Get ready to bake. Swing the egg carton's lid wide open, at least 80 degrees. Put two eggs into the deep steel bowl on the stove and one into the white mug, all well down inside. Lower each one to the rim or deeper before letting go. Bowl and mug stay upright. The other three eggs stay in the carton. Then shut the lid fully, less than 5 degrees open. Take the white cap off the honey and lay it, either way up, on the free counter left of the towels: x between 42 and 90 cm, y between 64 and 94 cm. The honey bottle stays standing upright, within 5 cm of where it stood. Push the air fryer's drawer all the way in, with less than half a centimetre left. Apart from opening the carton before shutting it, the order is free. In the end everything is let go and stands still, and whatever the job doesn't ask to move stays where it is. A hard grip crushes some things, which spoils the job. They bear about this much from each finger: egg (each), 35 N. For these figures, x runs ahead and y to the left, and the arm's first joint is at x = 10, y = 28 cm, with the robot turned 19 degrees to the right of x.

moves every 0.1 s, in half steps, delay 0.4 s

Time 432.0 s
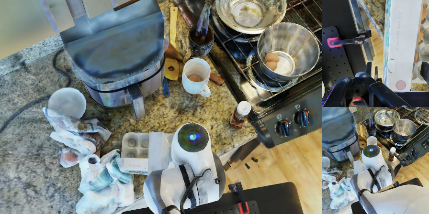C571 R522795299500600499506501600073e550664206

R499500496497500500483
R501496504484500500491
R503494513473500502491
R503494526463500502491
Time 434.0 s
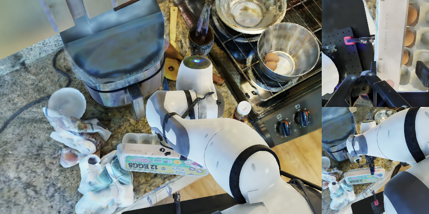C571 R522796314495591460505541591062e546660250

R508528525538502492500
R506524516529502491500
R503524510521502493500
R501522507516502494500
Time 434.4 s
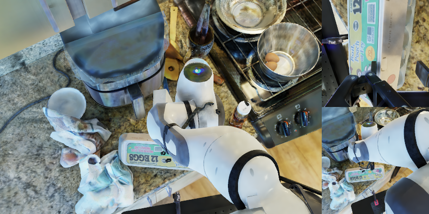C571 R523800325496598482505518598062e546659248

R499524506512502495500
R498526504510502497500
R498526504509502495500
R499526506509502495500
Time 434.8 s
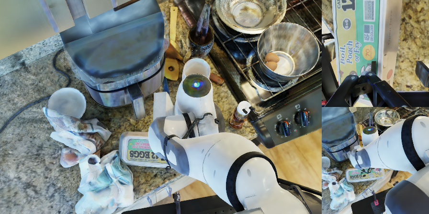C571 R524803328498600494505506600062e546659247

R498522504507502496500
R496516501507502496500
R496512501506500498500
R494508499506500498500
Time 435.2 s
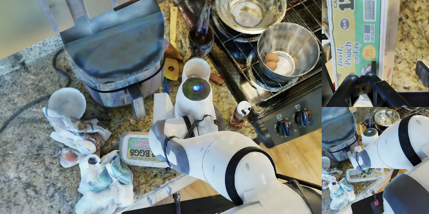C571 R524806330499600496505504600062e545660250

R494506499506500498500
R496504501507500496500
R496504501507500496500
R496504498506502498500
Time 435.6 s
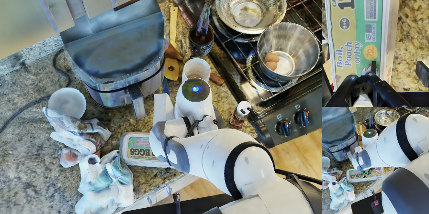C571 R524807330499600497505503600062e545660252

R498504494
R499502496
hold
hold
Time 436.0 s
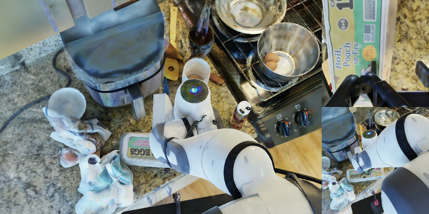C571 R524808331500600499505501600062e545660252

hold
hold
hold
hold
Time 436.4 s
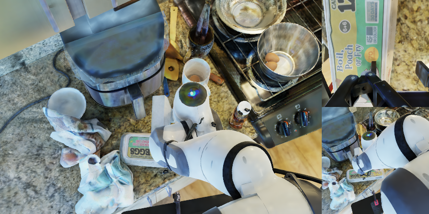C571 R523808330500600500506500600062e545660252

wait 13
R506456498500492500500
R513412497500486500500
R522374498498480501500
R528348500498476501500
R556360511500470503500
R580382522498466504500
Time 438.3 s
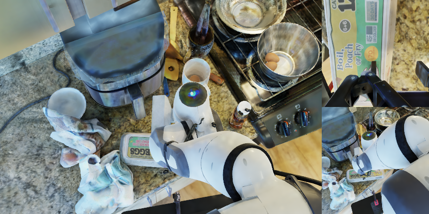C571 R524807330501600500505500600062e545660249

R593426527497468505500
R596460532495470504500
R593484535494472502500
R564496527494478502500
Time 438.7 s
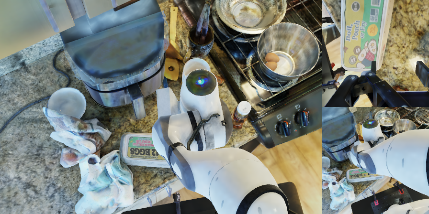C571 R532785332502600502492499600062e547659233

R562498532494478502500
R569500536494476502500
R577498540493476501500
R568500535493480501500
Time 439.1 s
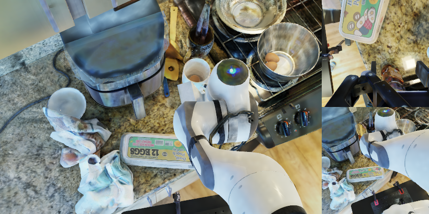C571 R545780335501600502481498598062e549659228

R559502534493482501500
R551504530493482501500
R547504529493484501500
R542504525493486501500
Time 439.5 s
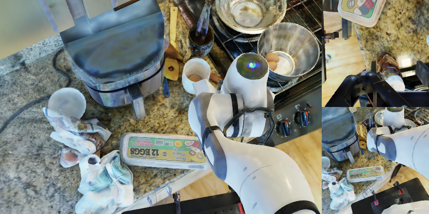C571 R554778338500600503473497596062e550659230

R538504524493488501500
R532504520493488501500
R528504518494488499500
R528504518494490499500
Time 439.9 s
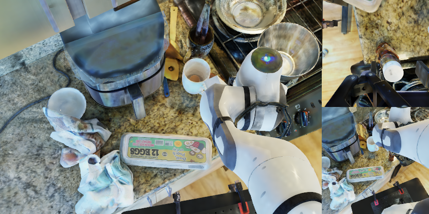C571 R562778341500600502467498594062e552658234

R527504517496490501500
R527504517494490502500
R523504515494492502500
R517506514493494501500
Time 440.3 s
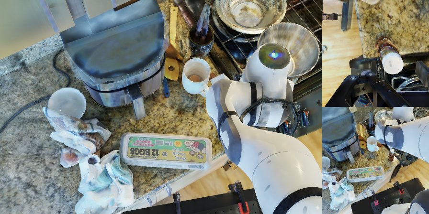C571 R565778343501600502464498593062e552658236

R510506512493494501500
R507506512494494502500
R506506511496494501500
R506506511496494501500
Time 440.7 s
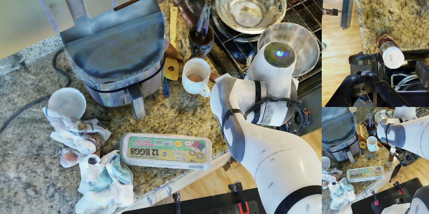C571 R568777343500600502462498592062e553658237

R505506509496496501500
R504506507
R502504506
hold
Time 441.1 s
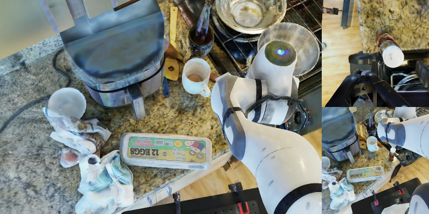C571 R569777344500600502461499592062e553658238

hold
R496498498
R495496497
R495496497
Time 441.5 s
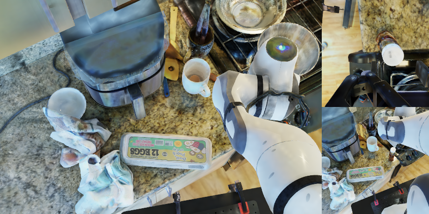C571 R570778345500600500459500591062e553659240

R495496497
R495496497
R495496497
R497498497
R497498497
R499498496
R499500496
R499502496
R497502497
R497504497
